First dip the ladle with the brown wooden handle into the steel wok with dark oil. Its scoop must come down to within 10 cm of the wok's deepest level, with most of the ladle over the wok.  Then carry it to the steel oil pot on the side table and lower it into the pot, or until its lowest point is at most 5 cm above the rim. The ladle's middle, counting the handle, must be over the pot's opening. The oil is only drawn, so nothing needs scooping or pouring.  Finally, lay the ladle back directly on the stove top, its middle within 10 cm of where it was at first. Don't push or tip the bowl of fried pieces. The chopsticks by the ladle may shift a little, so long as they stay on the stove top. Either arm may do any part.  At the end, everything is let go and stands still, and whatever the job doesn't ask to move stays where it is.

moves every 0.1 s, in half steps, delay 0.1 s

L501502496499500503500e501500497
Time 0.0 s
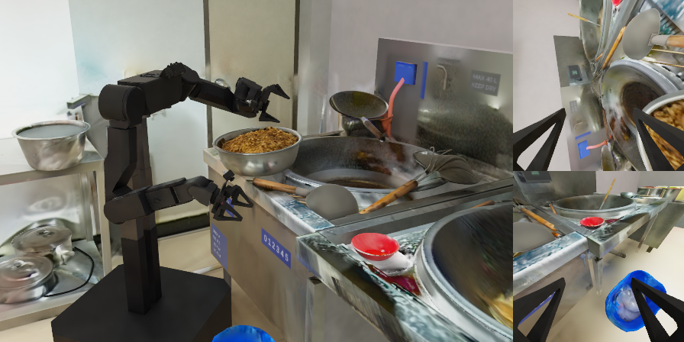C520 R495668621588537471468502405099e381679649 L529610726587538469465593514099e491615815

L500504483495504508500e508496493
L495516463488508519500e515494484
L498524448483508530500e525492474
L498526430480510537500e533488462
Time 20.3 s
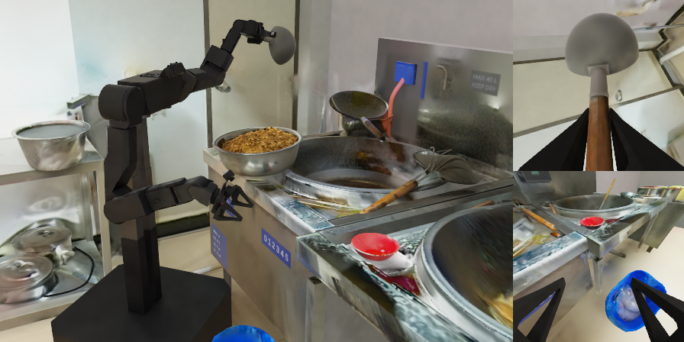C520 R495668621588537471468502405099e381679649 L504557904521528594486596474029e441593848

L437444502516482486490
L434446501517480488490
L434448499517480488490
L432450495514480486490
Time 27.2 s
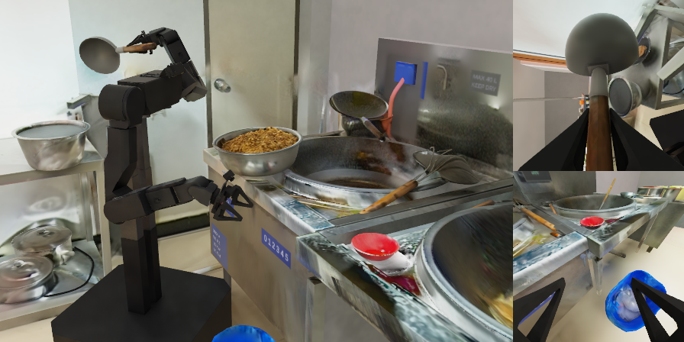C520 R495668621588537471468502405099e381679649 L351568856406532489529593524029e420617845

L440542454512490491490
L446536456510490492490
L450532457506488493490
L450532457504488494490
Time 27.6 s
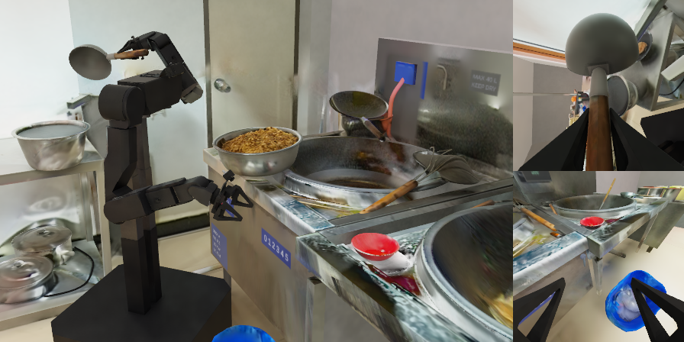C520 R495668621588537471468502405099e381679649 L342575848409538485532589532029e416619844

L450532457502488493490
L451534452499484492490
L450532450497484491490
L454530455497486491490e454514485
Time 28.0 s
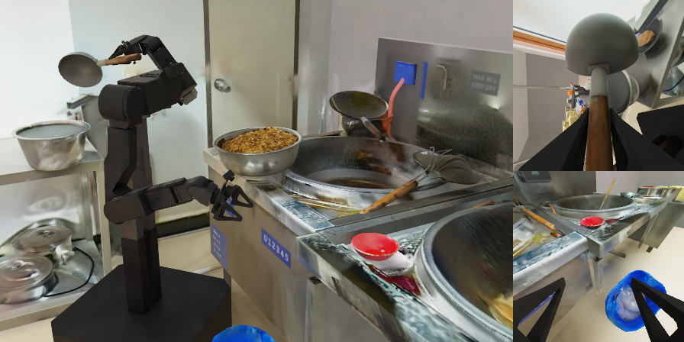C520 R495668621588537471468502405099e381679649 L333580840412543478533587536029e410621843

L453532453495484491490
L452532449492484490490
L455532453492486490490
L453532453492486490490
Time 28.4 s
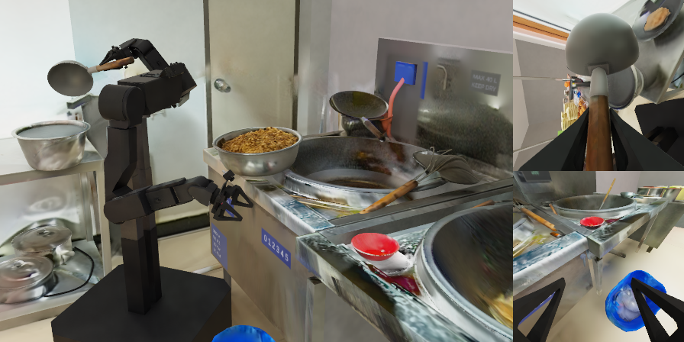C520 R495668621588537471468502405099e381679649 L326586830418547468534586538029e402623840

L453534453491486488490
L456532454490486489490
L455532453489486487490
L455534453489486487490
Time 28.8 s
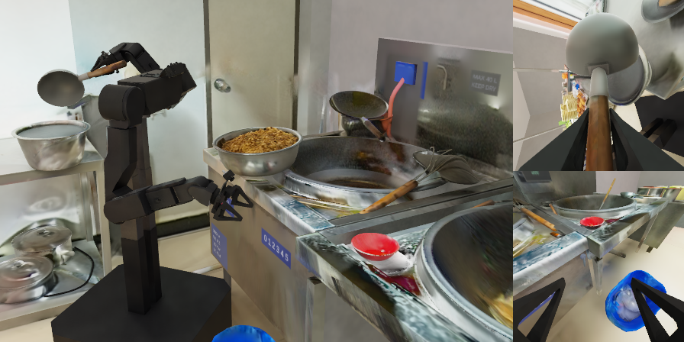C520 R495668621588537471468502405099e381679649 L318591821425551458536585538029e395625837

L455532453491486488490
L458534456491488486490
L462530461491490486490
L466524466491492488490
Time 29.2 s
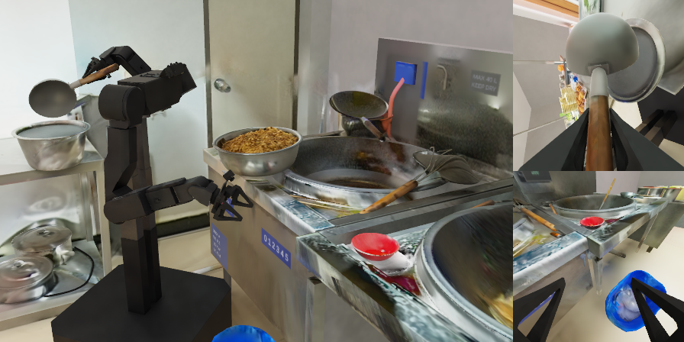C520 R495668621588537471468502405099e381679649 L312597812433554449539584538029e388626834

L470522470492494490490
L478516480495496491490
L481514483495498493490e488494496
L482512485495498493490
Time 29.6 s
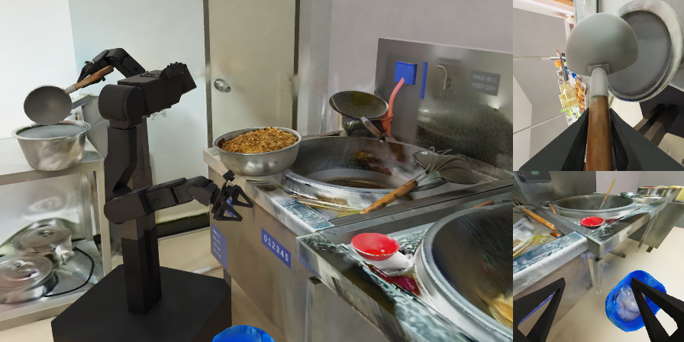C520 R495668621588537471468502405099e381679649 L308600807438556445542583537029e384626831

L486512486497496492490
L485512488495498493490
L484512485496498495490
L484512485496498495490
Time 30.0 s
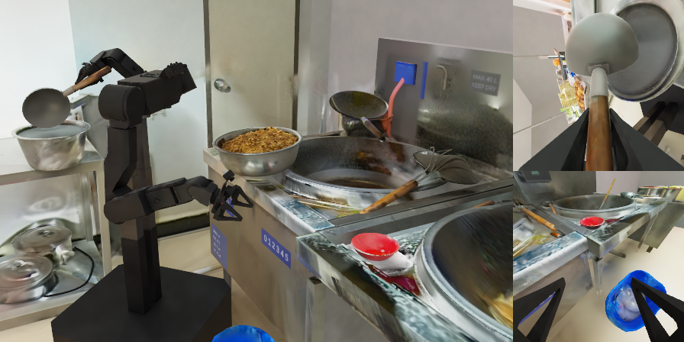C520 R495668621588537471468502405099e381679649 L306602805440557444544582537029e383626831

L486512484495496493490
L488508490496498495490
L489504493
L492504495
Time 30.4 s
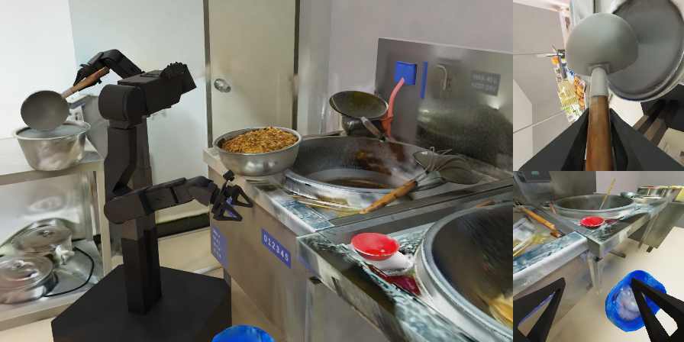C520 R495668621588537471468502405099e381679649 L305603803442558442545582537029e382626830

L492502496
L492502496
L492502496
L494504496
L497504497
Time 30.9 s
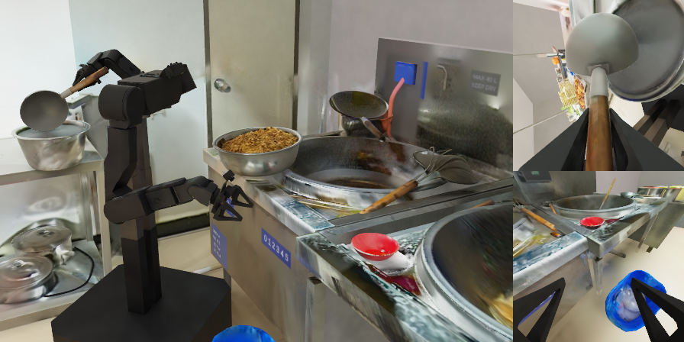C520 R495668621588537471468502405099e381679649 L304603802442557442545582536029e381626830

hold
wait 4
L514488520504506505490
L525476540508510510490
L541462555510514516490
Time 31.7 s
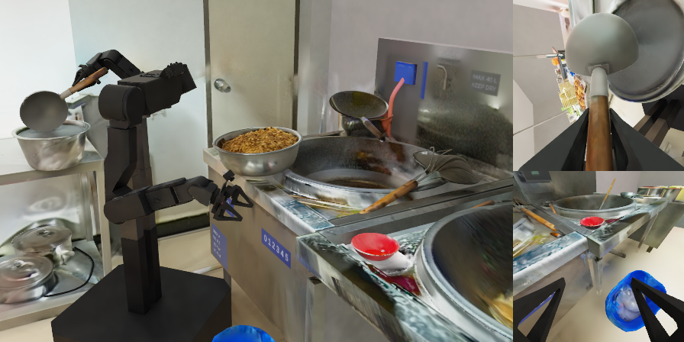C520 R495668621588537471468502405099e381679649 L304603803441558443545582536029e382626830

L551456564513518519490
L553462557512516517490
L554470548513514512490
L553470551514516514490
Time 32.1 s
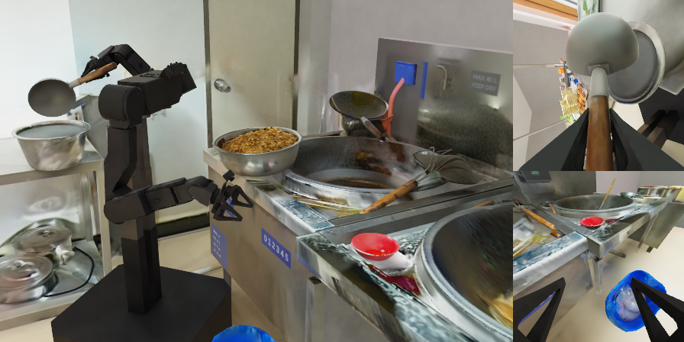C520 R495668621588537471468502405099e381679649 L312595814430554453541584537029e389623835

L553466553514516514490
L556466554512518515490
L555466552511518513490
L555466550511518513490
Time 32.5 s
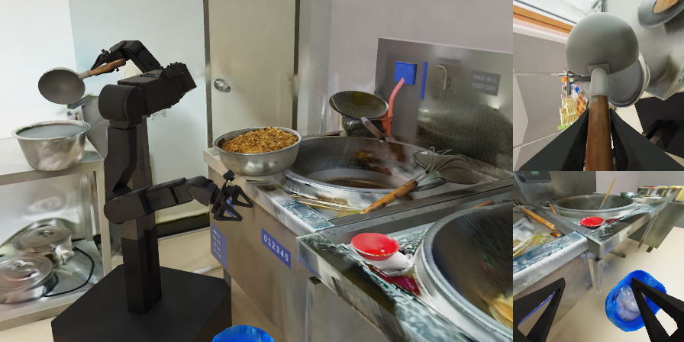C520 R495668621588537471468502405099e381679649 L320588824421550465537585538029e398622839

L555468550510518511490
L555466552510518511490
L556466554510518509490
L556466554508518510490
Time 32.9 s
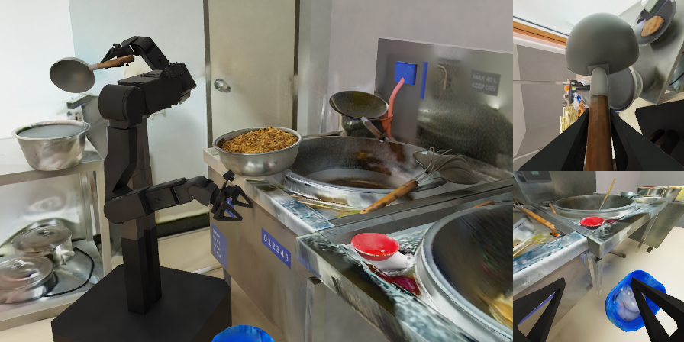C520 R495668621588537471468502405099e381679649 L329581833415546475535586538029e405620842

L557466552506518511490e539496507
L556466550506518511490e536496506
L556466548506518511490
L560466548505516509490
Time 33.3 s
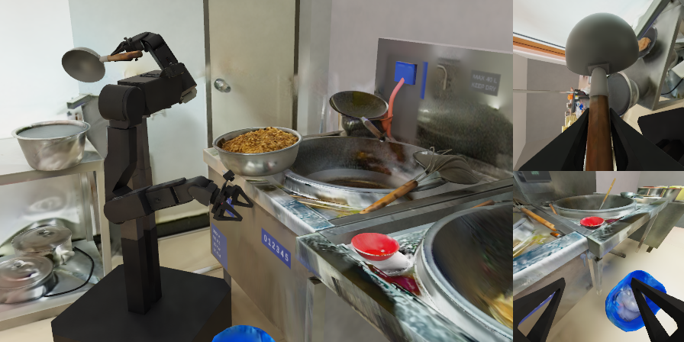C520 R495668621588537471468502405099e381679649 L338575843410540486534587535029e411619844

L560464548505516509490
L559464551503518509490
L558466553503520509490
L559466555501520508490
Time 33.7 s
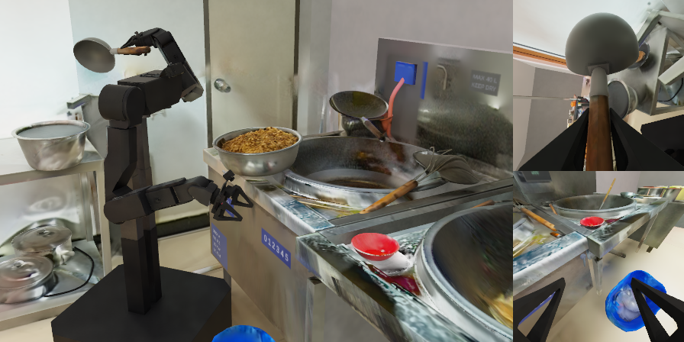C520 R495668621588537471468502405099e381679649 L348568851406534495531589534029e418617845

L560466555501518508490
L563466556501518508490
L565466555503520508490
L564466553503520508490
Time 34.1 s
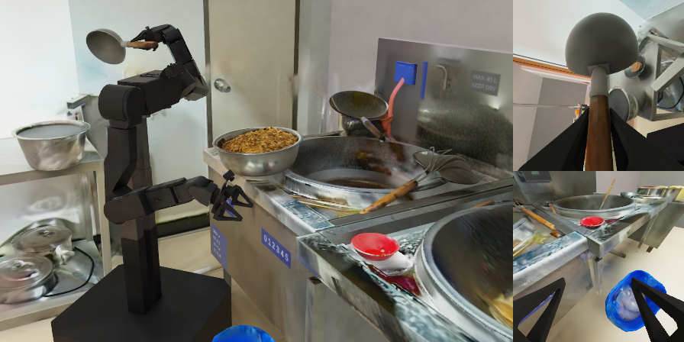C520 R495668621588537471468502405099e381679649 L358561860404528504528591530029e423615846

L565466549501520508490
L565466549500518506490
L567466548500518506490
L567466548500520506490
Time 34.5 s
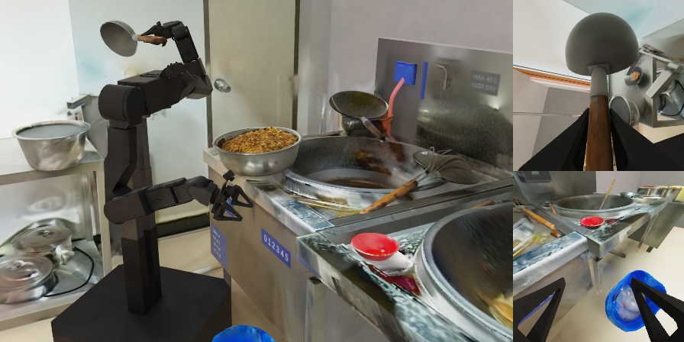C520 R495668621588537471468502405099e381679649 L369555868403522514525593527029e427613846

L566466546500520506490
L566468542499520504490
L569468543499522504490
L568466541500522506490
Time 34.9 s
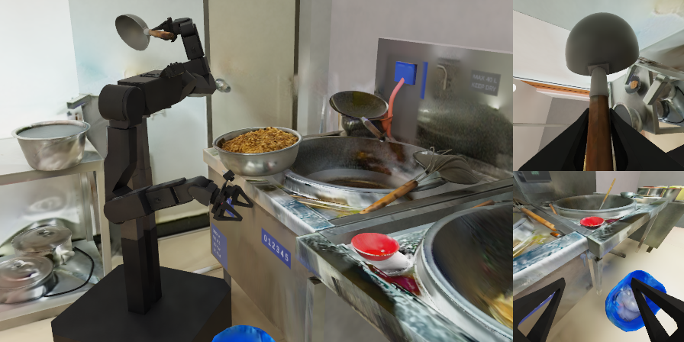C520 R495668621588537471468502405099e381679649 L380550877405517525523595522029e431611847

L569466539500522506490
L569468537500522506490
L568468535501522504490
L569468532501524504490e534476500
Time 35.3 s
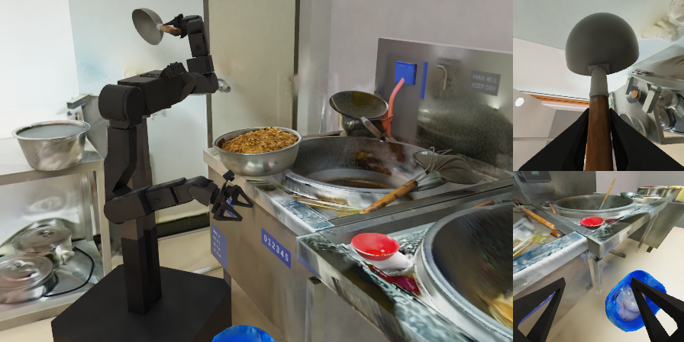C520 R495668621588537471468502405099e381679649 L393545885408512538520597517029e434608847

L570468534503526503490
L571468532504526505490
L568470528504526505490
L571466525504526505490
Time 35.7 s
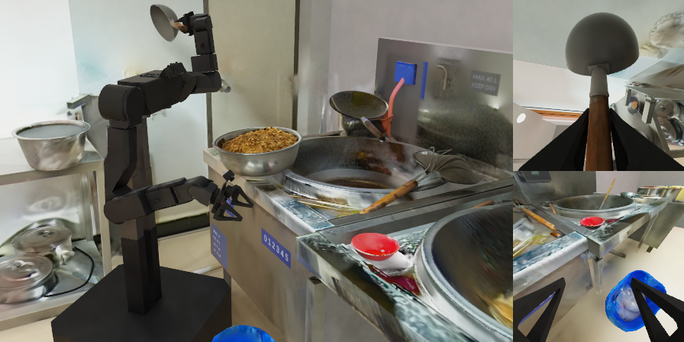C520 R495668621588537471468502405099e381679649 L405542892415508553518598513029e437606847

L568466522505526502490
L569470520505526502490
L571470519505528502490
L568470516504526501490
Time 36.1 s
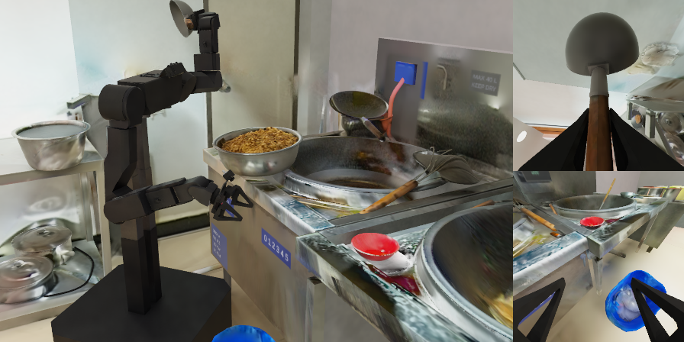C520 R495668621588537471468502405099e381679649 L419539899426504567514598510029e438604847

L568470511504526501490
L572472510504528501490
L567472508504526501490
L567472503504526501490
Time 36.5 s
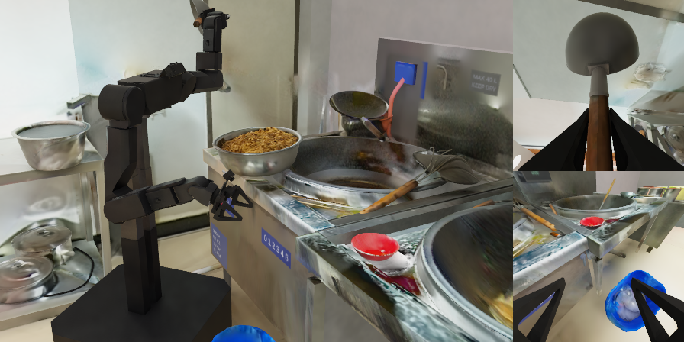C520 R495668621588537471468502405099e381679649 L434537903440502580512599507029e439602847

L570472500504528499490
L567472497504526501490
L565474491504526499490
L568478488504528499490
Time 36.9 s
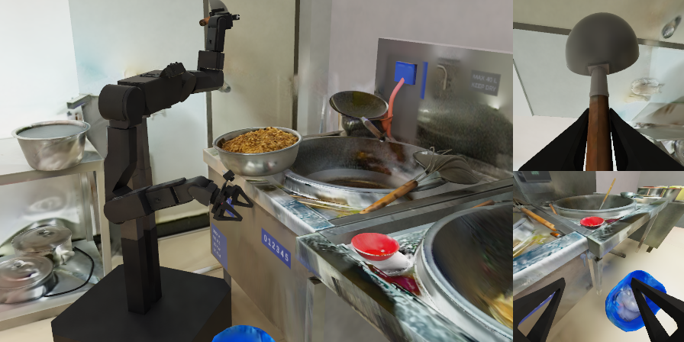C520 R495668621588537471468502405099e381679649 L448536906456501590509599504029e440600848

L561476486506526498490
L557476481506526498490
L562478477506530498490
L553476476505524496490
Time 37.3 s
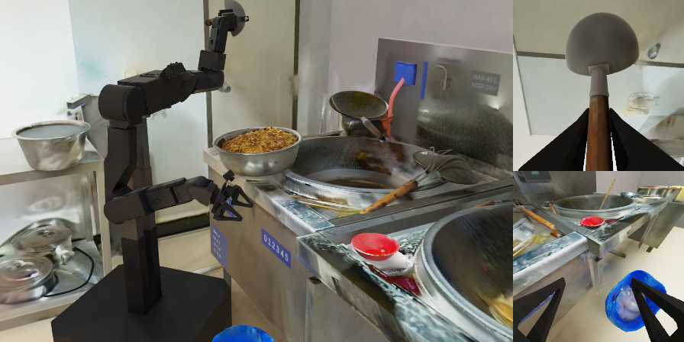C520 R495668621588537471468502405099e381679649 L462537905474501597506600501029e440600848

L548478470507524495490
L553478464507528495490
L548476463507526495490
L543480461507524495490
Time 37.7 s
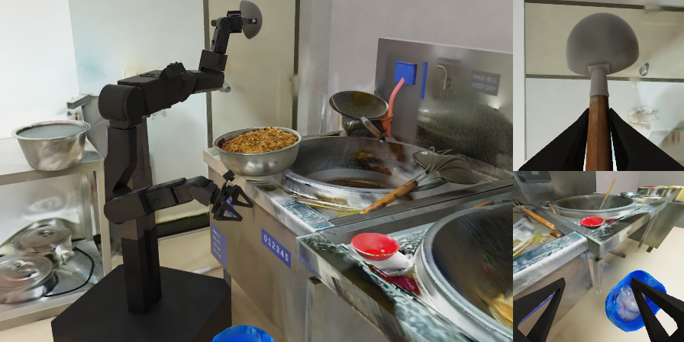C520 R495668621588537471468502405099e381679649 L475539902493501600503600499029e440599848

L546484458506528493490
L542482457507526495490
L539480454506524493490
L543482448505528492490
